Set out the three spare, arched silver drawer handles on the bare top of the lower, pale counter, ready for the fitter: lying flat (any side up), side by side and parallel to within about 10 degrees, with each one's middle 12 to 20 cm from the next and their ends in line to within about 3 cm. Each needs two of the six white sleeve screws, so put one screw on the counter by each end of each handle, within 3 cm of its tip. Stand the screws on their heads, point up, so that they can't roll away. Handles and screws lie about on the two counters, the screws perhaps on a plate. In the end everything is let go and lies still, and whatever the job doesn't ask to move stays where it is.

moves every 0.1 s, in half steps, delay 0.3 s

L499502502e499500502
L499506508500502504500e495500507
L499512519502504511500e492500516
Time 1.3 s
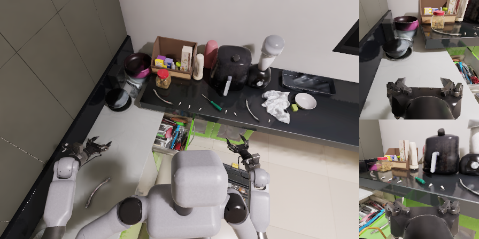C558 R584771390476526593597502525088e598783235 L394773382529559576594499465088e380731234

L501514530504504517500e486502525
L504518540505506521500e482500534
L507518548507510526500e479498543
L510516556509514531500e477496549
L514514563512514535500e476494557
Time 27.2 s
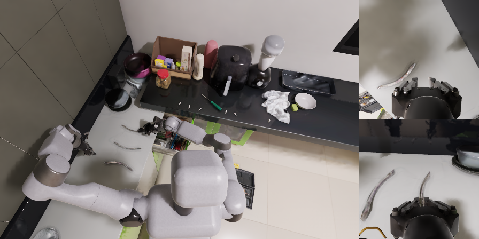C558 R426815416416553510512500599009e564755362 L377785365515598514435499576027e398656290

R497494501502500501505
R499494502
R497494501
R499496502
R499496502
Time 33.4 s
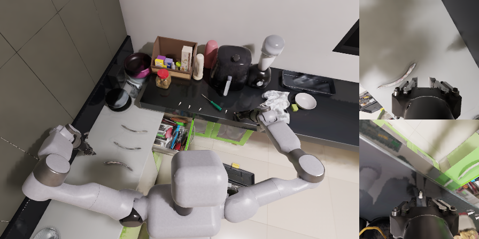C558 R602785440469575559410498456021e639702309 L377785365515598514435499576027e398656290

R501502498500500500489
R499502497500500500495
R499502497499500502495
R499502497499500502495
hold
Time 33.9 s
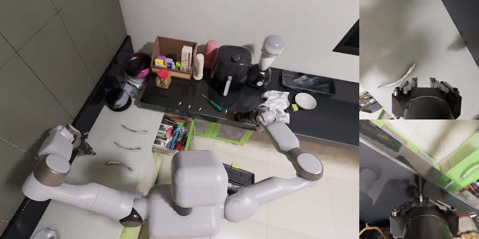C558 R603787440469575559410498456006e638702310 L377785365515598514435499576027e398656290

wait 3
R500476494497502503495
R502448490495506507495
R459442488496504516495
R415456482494500521495
R386492473493498519495
R373512474495496517495
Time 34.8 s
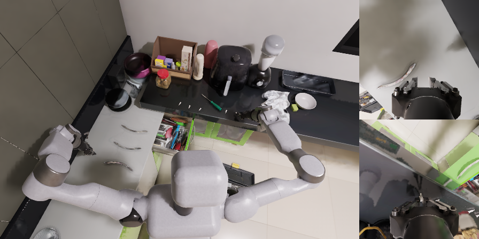C558 R600780438466575557409490459006e639702309 L377785365515598514435499576027e398656290

R363526466492494520495
R368526464489498522495
R373524457485502522495
R374524449482504525495
R377522441476508527495
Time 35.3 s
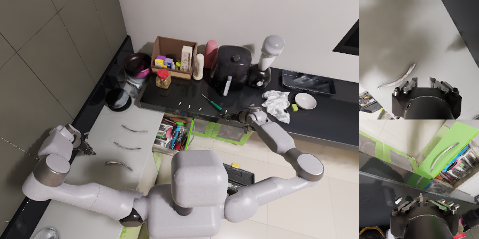C558 R569783431451571552414470460006e638702312 L377785365515598514435499576027e398656290

R382524433472512528495
R385522425467516530495
R388522418463518533495
R391520417460520532495e495524519
R392522413457520528495e493528523
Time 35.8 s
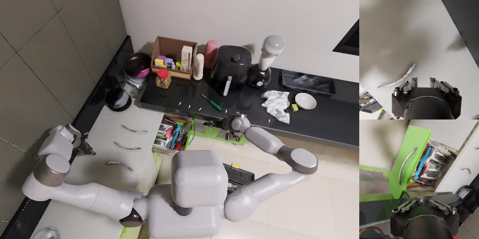C558 R539789415438567542422440481006e635703318 L377785365515598514435499576027e398656290

R393518411457520528495
R394518409455522527495
R398518409452522524495
R398516409448522523495
R399516411449522521495e475540546
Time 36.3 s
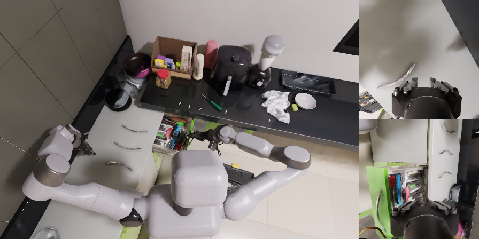C558 R511794394428562531444421525006e632708325 L377785365515598514435499576027e398656290

R399514411450522519495e470552549
R394514414448522518495
R388512418450520517495
R385512425454520512495
R383512431455518510495e428578564
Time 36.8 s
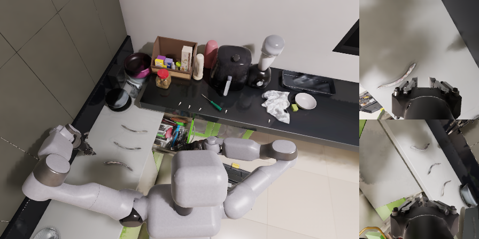C558 R488797374422560521467434567006e625715336 L377785365515598514435499576027e398656290

R379508436458516509495e417590558
R379510446458516507495
R376508449461516506495
R377510456462516504495
R404532465466512504495
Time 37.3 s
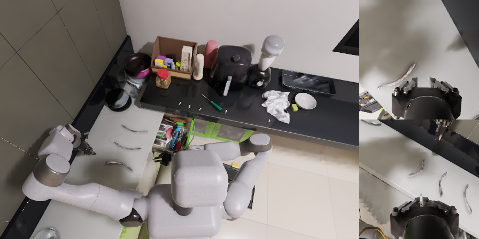C558 R454800354419558509489470595006e604734353 L377785365515598514435499576027e398656290

R433554480471512504495
R470560495480510503495
R490548503489504502495e488518497
R500536504e495498502
R499522504
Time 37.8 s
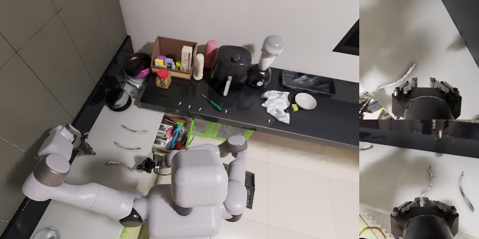C558 R433808345418557502500497600006e585750359 L377785365515598514435499576027e398656290

R497506501502500501514
R499502502502500501512
R500500500500500500508
hold
hold
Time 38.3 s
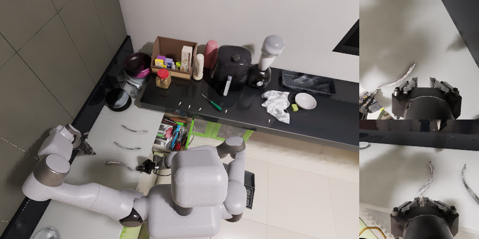C558 R433814346418557501501500600011e584752359 L377785365515598514435499576027e398656290

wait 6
R513476501503500497505
R526452499506498496505
R554438521516496491506
R584446539524494483500
R600462558527494480500e563390499
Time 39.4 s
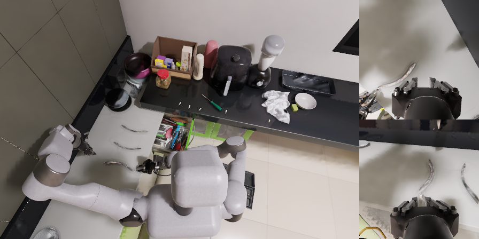C558 R435812346419558502501499600019e586749359 L377785365515598514435499576027e398656290

R605476567530494479500e560386489
R611486573531494476500
R612486572529494475500
R612486572529492475500
R612488570528492472500e542406463
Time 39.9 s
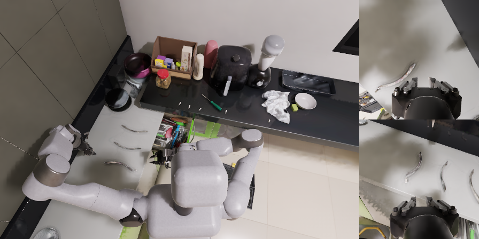C558 R461803361431571514493475597023e601725356 L377785365515598514435499576027e398656290

R615486569529492470500e532404461
R616484567529490469500
R616484565526488467500
R617482563525488465500
R618480566525488463500
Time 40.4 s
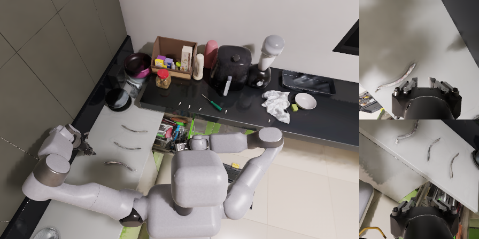C558 R489800378447580527479456587023e612704348 L377785365515598514435499576027e398656290

R619480564525486463500
R622480561523486462495
R624480557522486461495
R624480555519486462495
R626480551516486463500
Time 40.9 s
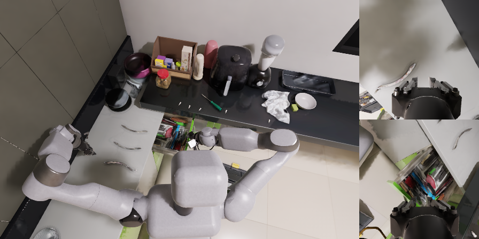C558 R523796395473587542449450570022e617687336 L377785365515598514435499576027e398656290

R628480546514488465500
R629478544511488466500e528494457
R630478540509488467500e533504455
R629480538506488468500
R631478534503488469500
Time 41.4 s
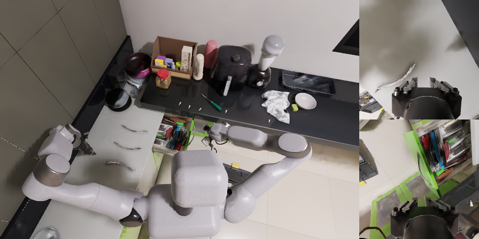C558 R553791407494585552427461556018e620678326 L377785365515598514435499576027e398656290

R634478531505490472500
R636478525503492475500e543526444
R635480518501492481500e547538441
R635478518501494486500
R634478514501494487500
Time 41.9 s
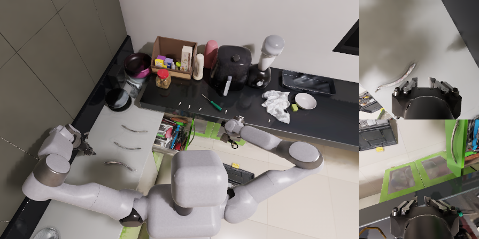C558 R590785416512582556411484543017e628680313 L377785365515598514435499576027e398656290

R636478510499494491500e542556437
R637478506498496493500e539564440
R638478504497498497500
R636476504497498497500
R630478503499498497500
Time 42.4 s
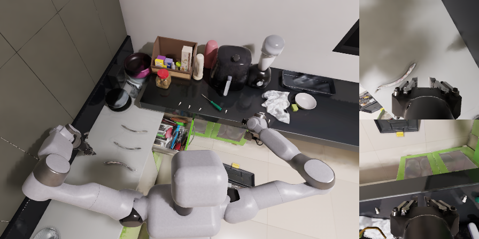C558 R624781418517581556407494536017e638691298 L377785365515598514435499576027e398656290

R618482501498498499500
R589486498
R565488499498500499500e490466505
R530496499e488462508
R520496499
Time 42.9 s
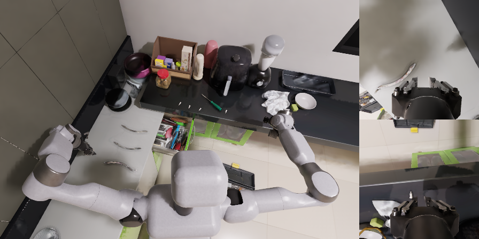C558 R651776419516582555406497533017e642698291 L377785365515598514435499576027e398656290

R503506497
hold
hold
hold
hold
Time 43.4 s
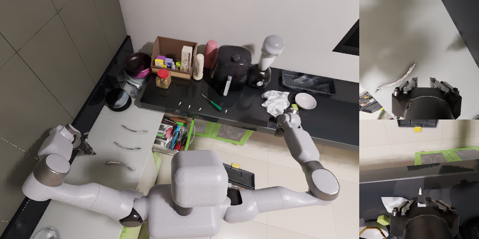C558 R657775419516582554406497533017e641695292 L377785365515598514435499576027e398656290

R505520515
R509542527501502498500
R511552521
R506550517e483476543
R504534512e482474534
R506524502
R503514499499500502482
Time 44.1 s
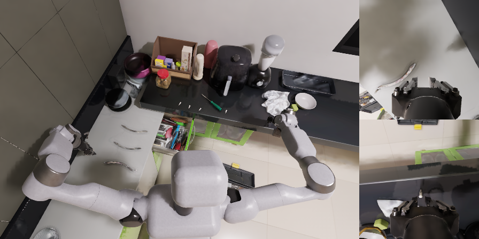C558 R658783424517582555406497533017e640694297 L377785365515598514435499576027e398656290

R501506498499500502482
R503502499500500500491
R500502500500500500495
R498502499500500500495
R498502499500500500495
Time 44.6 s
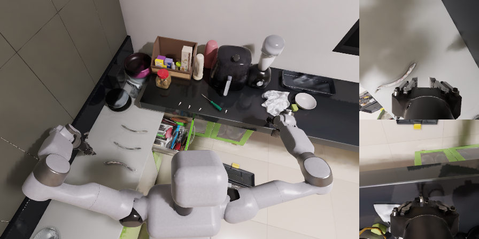C558 R659787425517582555406497533006e638691301 L377785365515598514435499576027e398656290

Re496492505
Re496492505
hold
hold
hold
R498474495499502504495
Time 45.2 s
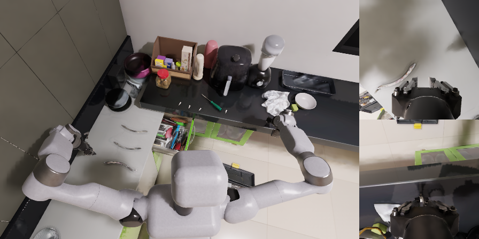C558 R659787425517582555406497533006e638690301 L377785365515598514435499576027e398656290

R497448492499504508495
R460440497505510515494
R423452494505516521494
R383484491503514525494
R373502495503514525494
R365514494501514526494
